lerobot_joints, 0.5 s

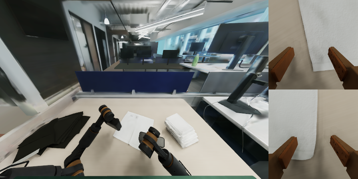R joints 117 -117 35 96 -11 -128 -112, 337 -108 46, 29 -7 -95, -27 -96 -1, 45. L joints -111 -107 135 -106 2 119 -18, 463 158 43, 22 -12 -97, -48 -88 0, 46. Base. Camera 50 2 637, 88 0 -47, 0 -100 0
{"right_j1.pos": 117.2, "right_j2.pos": -117.3, "right_j3.pos": 35.5, "right_j4.pos": 96.4, "right_j5.pos": -11.4, "right_j6.pos": -127.7, "right_j7.pos": -112.4, "right_grip.pos": 63, "left_j1.pos": -110.5, "left_j2.pos": -107.0, "left_j3.pos": 134.7, "left_j4.pos": -106.1, "left_j5.pos": 1.8, "left_j6.pos": 118.6, "left_j7.pos": -17.8, "left_grip.pos": 64, "forward.pos": 0.0, "left.pos": 0.0, "turn_left.pos": 0.0}

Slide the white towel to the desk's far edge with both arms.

{"right_j1.pos": 115.6, "right_j2.pos": -115.2, "right_j3.pos": 35.3, "right_j4.pos": 94.3, "right_j5.pos": -11.1, "right_j6.pos": -123.0, "right_j7.pos": -112.0, "right_grip.pos": 63, "left_j1.pos": -108.6, "left_j2.pos": -105.9, "left_j3.pos": 134.8, "left_j4.pos": -104.6, "left_j5.pos": 2.3, "left_j6.pos": 115.0, "left_j7.pos": -17.6, "left_grip.pos": 63, "forward.pos": -0.1, "left.pos": 0.1, "turn_left.pos": 0.0}
